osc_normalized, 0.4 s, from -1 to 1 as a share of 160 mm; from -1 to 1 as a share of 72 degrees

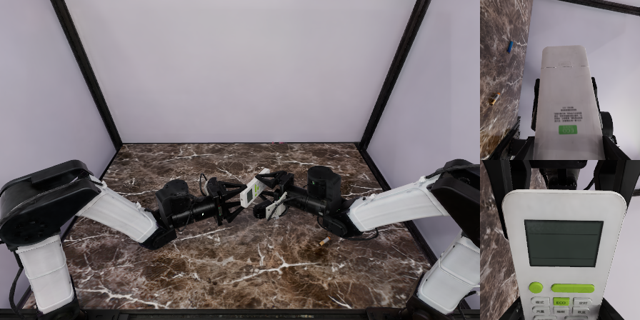R 307 -54 175, 56 81 -18, 18 9 98, 55. L 264 -4 179, 39 -92 -1, 18 6 98, 54. Camera -173 2 678, 76 1 -65, 0 -100 0

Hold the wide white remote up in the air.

[0.000, 0.000, 0.000, 0.000, 0.000, 0.000, 0.02, -0.001, -0.001, -0.005, 0.002, 0.002, 0.000, 0.11]
